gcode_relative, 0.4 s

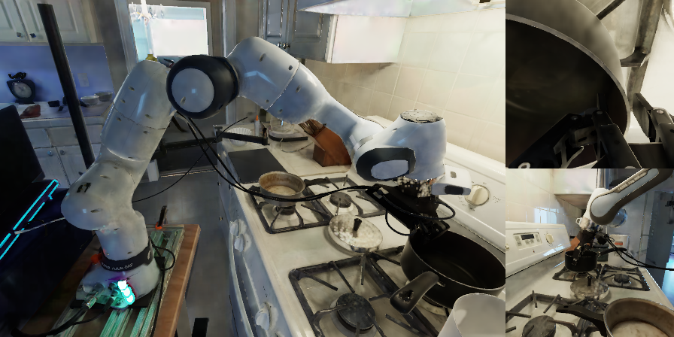R 774 -16 79, 34 4 -94, -25 97 -5, 32. Camera 322 -502 532, 2 88 -47, 100 -2 1

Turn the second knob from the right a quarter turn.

G91 G1 X-0.3 Y0.4 Z0.7 A0.0 B0.0 C0.0 S32.0
